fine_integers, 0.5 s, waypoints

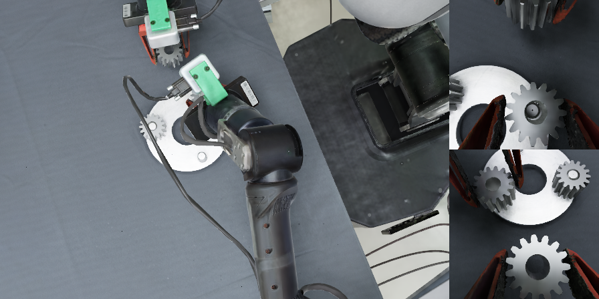R 265 -146 69, 12 62 -77, 98 -19 0, 42. L 241 -59 50, 15 -62 -77, -97 -24 0, 42. Camera 294 153 823, -6 -16 -99, -93 38 0
26475,-14585,6947,-20184,-16559,-7217,4153,24060,-5926,5033,20609,-16148,7397,4162

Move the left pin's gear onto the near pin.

26484,-14568,6951,-20178,-16566,-7225,2463,24161,-5939,3357,20554,-16196,7409,2516
